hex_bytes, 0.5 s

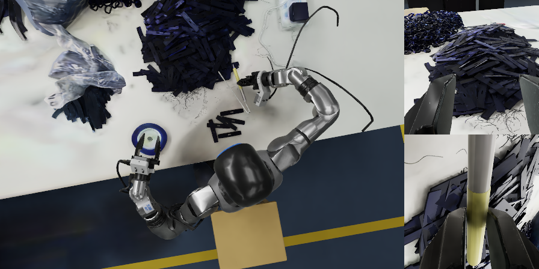R 150 1022 251, -71 70 6, -69 -68 -23, 12. L -153 868 39, 19 4 98, 98 -1 -19, 40. Camera 1112, 1 100 6, 100 -1 0

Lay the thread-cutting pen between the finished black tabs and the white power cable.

8703C97C7B36974511FFF8008008008008008007E6
